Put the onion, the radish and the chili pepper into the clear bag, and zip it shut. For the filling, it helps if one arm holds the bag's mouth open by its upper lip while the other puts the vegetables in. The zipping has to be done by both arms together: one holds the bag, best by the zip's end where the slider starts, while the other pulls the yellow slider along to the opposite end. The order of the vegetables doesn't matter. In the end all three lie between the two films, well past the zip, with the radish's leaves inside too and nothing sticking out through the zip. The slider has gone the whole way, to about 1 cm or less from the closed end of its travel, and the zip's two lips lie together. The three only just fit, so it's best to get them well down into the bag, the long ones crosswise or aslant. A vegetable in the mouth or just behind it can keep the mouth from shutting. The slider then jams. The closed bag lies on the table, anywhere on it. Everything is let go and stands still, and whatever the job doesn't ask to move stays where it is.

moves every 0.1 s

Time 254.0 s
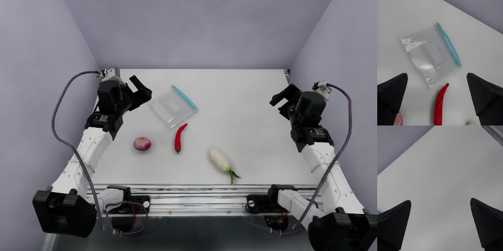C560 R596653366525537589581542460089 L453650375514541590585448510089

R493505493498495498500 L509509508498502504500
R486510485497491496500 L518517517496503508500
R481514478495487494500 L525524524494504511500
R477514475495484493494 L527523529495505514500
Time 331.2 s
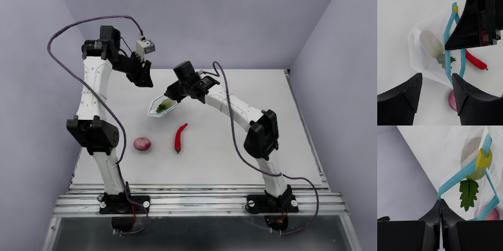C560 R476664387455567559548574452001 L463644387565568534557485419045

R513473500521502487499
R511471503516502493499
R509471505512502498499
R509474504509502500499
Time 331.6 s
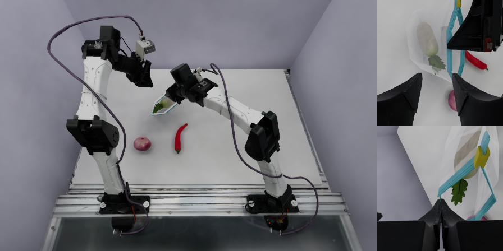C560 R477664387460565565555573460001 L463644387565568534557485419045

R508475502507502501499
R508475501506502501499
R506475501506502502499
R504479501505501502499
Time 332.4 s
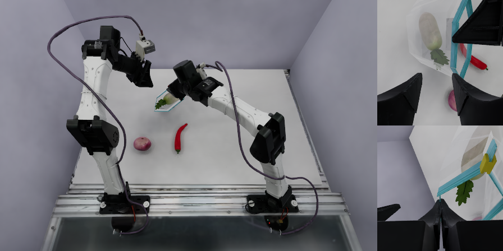C560 R480656387461559571553577465001 L463644387565568534557485419045

R498507500
R498506500
R498506500
R498506500
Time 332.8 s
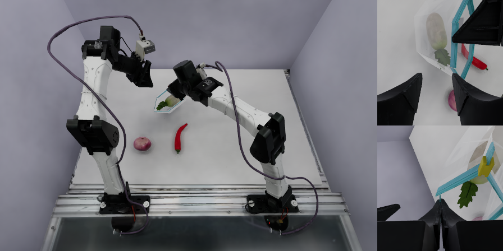C560 R479656387461559571553577465001 L463644387565568534557485419045

R498506500
R498506500
R498506500
R498506500
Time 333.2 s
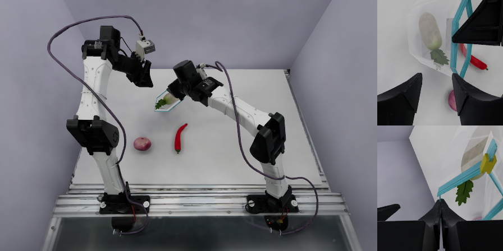C560 R479656387461559571553577465001 L463644387565568534557485419045

R498505500
R498505500
R498504500
hold
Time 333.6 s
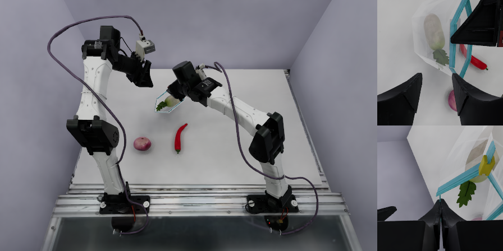C560 R479658387461560570554576464001 L463644387565568534557485419045

hold
R499497499
R499497499
R500497499
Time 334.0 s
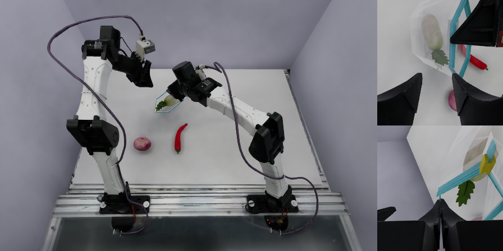C560 R479658387461560570554576464001 L463644387565568534557485419045

R500497499
R500497499
R500497499
R500497500
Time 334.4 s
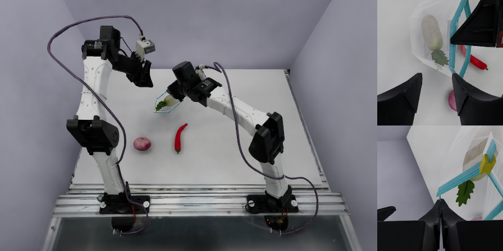C560 R479658387461560570554576464001 L463644387565568534557485419045

R500497500
R501497500
R500498500
R501498500
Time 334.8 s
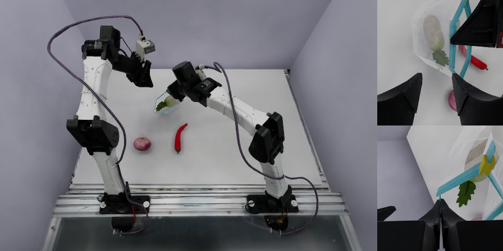C560 R479658387461560570554576464001 L463644387565568534557485419045

R501498500
R501497500
R501498500
R501498500
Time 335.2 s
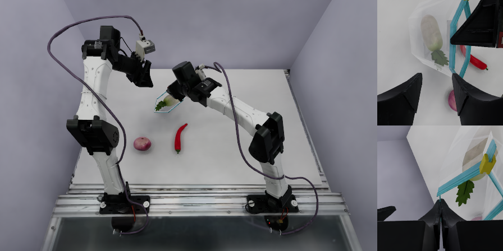C560 R479658387461560570554576464001 L463644387565568534557485419045

R501498500
R501498500
R501498500
R500498500
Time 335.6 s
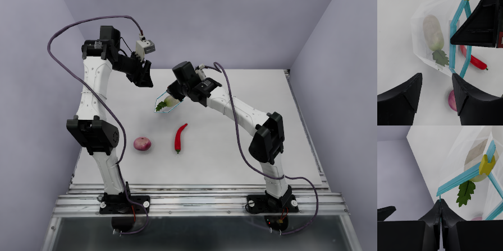C560 R479658387461560570554576464001 L463644387565568534557485419045

R500498500
R501498500
hold
R500498500
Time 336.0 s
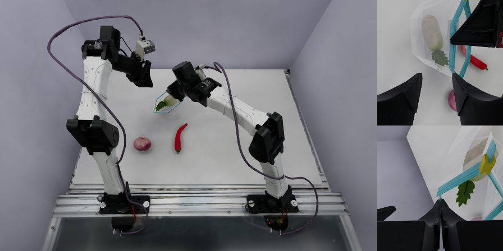C560 R479658387461560570554576464001 L463644387565568534557485419045

R500498500
hold
hold
R500498500
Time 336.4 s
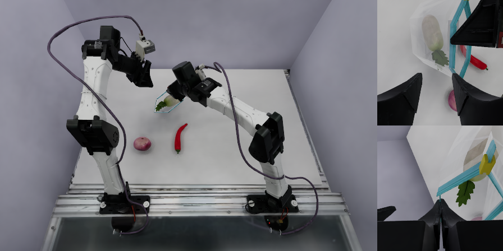C560 R479658387461560570554576464001 L463644387565568534557485419045

hold
hold
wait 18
R495504507499499507499
R490507514498498514499
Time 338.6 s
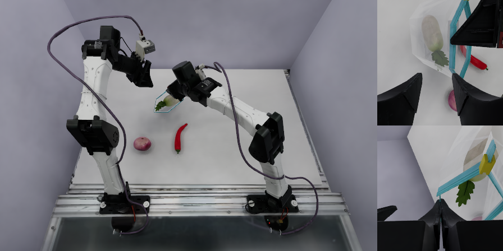C560 R478657387459559569552578464001 L463644387565568534557485419045

R486512518498498520499
R486521520497498524499
R491528517499498521499 L505508502499500501500
R492525512502498519499 L509516503497500501500
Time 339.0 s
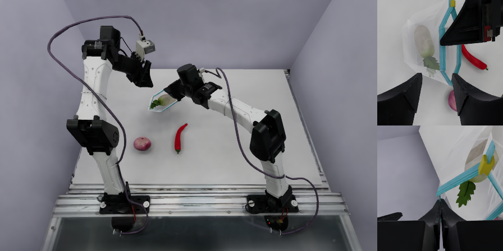C560 R476662391449553568538585463001 L463645387565568533557485419045

R494520504506498517499 L514523504496501502500
R497513498508498516499 L515524505496500503500
R502510495509498515499 L518522506497500503500
R503502495509498514499 L516521507497500503500
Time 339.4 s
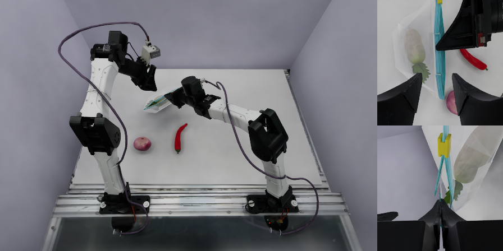C560 R475671390443545569529589466001 L466652387564571530557482419045

R503497497510499513499 L513519507497499503500
R503494499508499510499 L509515507498499502500
R503494500505499507499 L508517506497499502500
R503495500503499505499 L508519506496499502500
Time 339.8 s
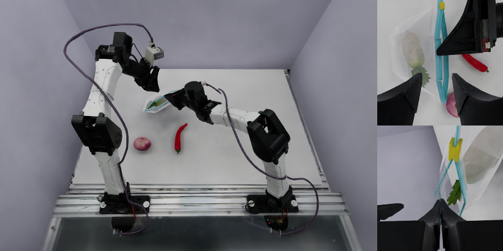C560 R475670390440536571522593472001 L468653388563572530557483420045

R504498500502500503499 L508519506496499502500
R505501499 L510521506496500502500
R505504499 L510523506495500502500
R505504499 L509523505495500502500
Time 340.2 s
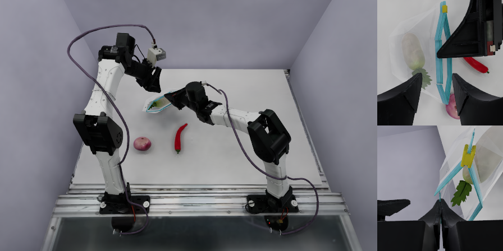C560 R476669389439533572520594473001 L470655388562573529557483420045

R503503500 L508520505496499501500
R502502500 L506516504497499501500
L505513504
L505509504
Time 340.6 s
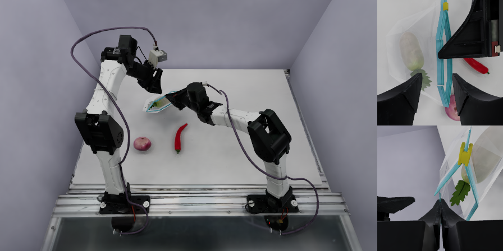C560 R476669389439533572520594473001 L470658389562573528558481421045

L505509503
L504509502
L503509502
L501507502
